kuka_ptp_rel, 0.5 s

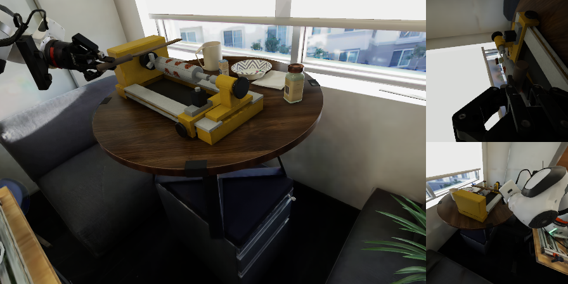R joints 13 3 29 -137 -78 92 57, 490 85 174, 52 -82 -21, -2 24 -97, 20. Camera 218 -588 370, 54 59 -60, 67 -73 -11

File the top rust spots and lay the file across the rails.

PTP_REL {A1 3.73, A2 -4.46, A3 2.53, A4 -7.63, A5 6.31, A6 -0.77, A7 4.18}
GRIP(0.1)
